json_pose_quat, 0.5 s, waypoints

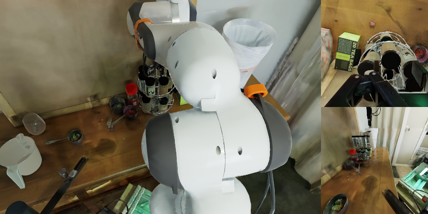R 423 296 313, 5 2 -100, -85 53 -3, 53. Camera -186 25 898, 56 28 -78, 46 -89 2
{"arm": {"position": [0.423, 0.296, 0.313], "rotation": [0.026, -0.486, 0.874, -0.002], "gripper": 0.053}}

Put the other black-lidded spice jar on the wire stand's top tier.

{"arm": {"position": [0.410, 0.292, 0.321], "rotation": [0.013, -0.489, 0.872, 0.010]}}
